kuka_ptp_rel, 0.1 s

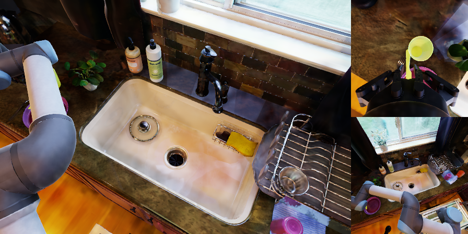R joints -123 -29 33 -106 -96 25, 820 -410 94, 11 -19 -98, -86 -51 0, 32. Camera -18 -148 805, 27 -47 -84, -88 -48 -1

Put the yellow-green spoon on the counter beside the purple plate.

PTP_REL {A1 0.63, A2 1.83, A3 -2.74, A4 1.95, A5 -1.82, A6 1.00}
GRIP(26.8)
